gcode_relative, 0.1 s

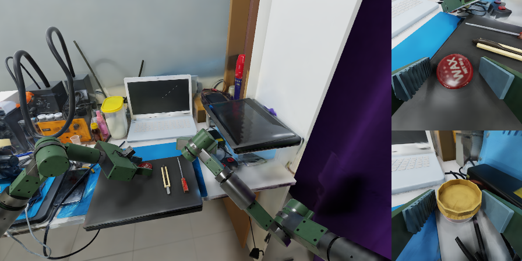R 802 -175 18, 83 -34 -45, -38 -92 0, 67. L 651 74 52, 36 -66 -66, -88 -47 0, 72. Base. Head -12 33. Camera 133 -12 510, 83 -17 -54, -20 -98 -1

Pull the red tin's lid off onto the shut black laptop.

T1 G91 G1 X0.0 Y0.0 Z0.0 A0.0 B0.0 C0.0 S66.1
T2 G91 G1 X0.0 Y0.0 Z0.0 A0.0 B0.0 C0.0 S72.5
